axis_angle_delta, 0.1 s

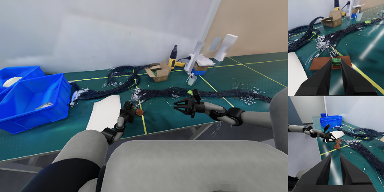R 381 -120 186, 26 94 -22, 96 -26 0, 25. L 440 128 68, 83 -44 -33, -49 -87 -8, 24. Base. Camera 63 58 592, 69 0 -72, 0 -100 0

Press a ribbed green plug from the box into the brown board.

right position: 0.0 0.0 0.0; rotation: -0.76 -0.23 -0.61 0.1; gripper: 2.6
left position: -0.1 0.2 -0.6; rotation: 0.81 0.58 0.09 6.8; gripper: 0.0
base: 0.0 0.0 0.0
